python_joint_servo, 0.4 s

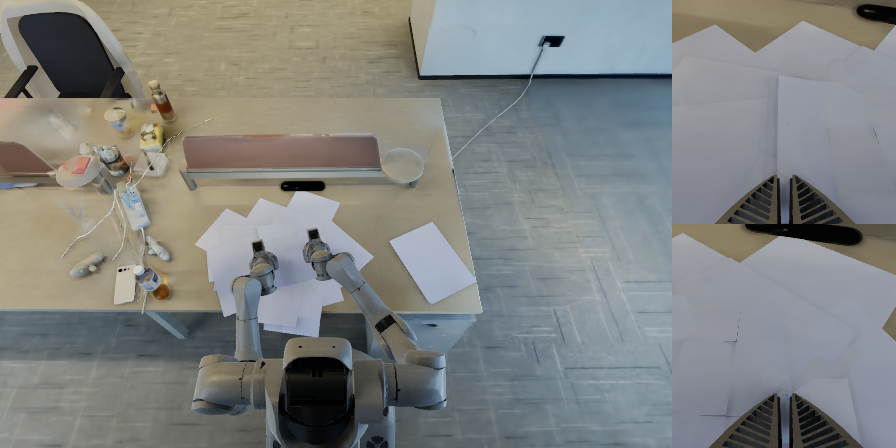R joints -26 -2 -37 -92 52 -59 -48, 617 75 23, 65 18 -74, 28 -96 0, 7. L joints 52 -1 -3 -125 -44 76 54, 556 262 41, 64 19 -74, 29 -96 0, 8. Camera -143 -42 1385, 53 1 -85, 1 -100 -1
right.servo_j([-0.462, -0.040, -0.649, -1.605, 0.911, -1.037, -0.843])
right.gripper.move(0.007)
left.servo_j([0.901, -0.017, -0.045, -2.174, -0.776, 1.325, 0.935])
left.gripper.move(0.008)

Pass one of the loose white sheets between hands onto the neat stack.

right.servo_j([-0.463, -0.027, -0.626, -1.634, 0.932, -1.076, -0.876])
right.gripper.move(0.000)
left.gripper.move(0.000)
